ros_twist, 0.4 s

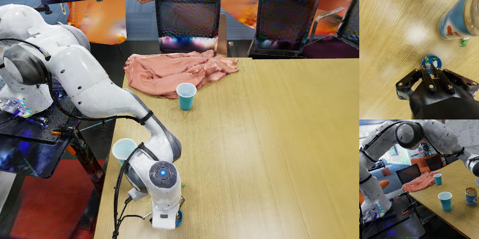R 636 -352 39, 0 1 -100, 64 76 0, 20. Camera 719 -625 936, -10 62 -78, 99 16 0

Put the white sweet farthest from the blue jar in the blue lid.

twist: {linear: {x: -0.001, y: 0.000, z: 0.000}, angular: {x: 0.00, y: 0.00, z: 0.00}}
gripper: {position: 0.000}
